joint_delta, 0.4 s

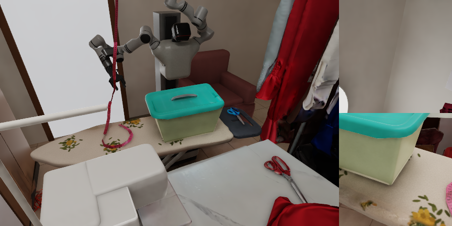R joints -26 85 -26 -93 -83 -104 125, 210 -464 145, 70 26 -67, 35 -94 0, 45. L joints -139 -97 101 41 177 21 -192, 280 -368 766, 34 -80 49, -19 -57 -80, 1. Camera 1328 -604 644, -78 32 -53, 38 92 0

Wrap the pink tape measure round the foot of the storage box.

R500500500500500500500501 L481553448481511480607499
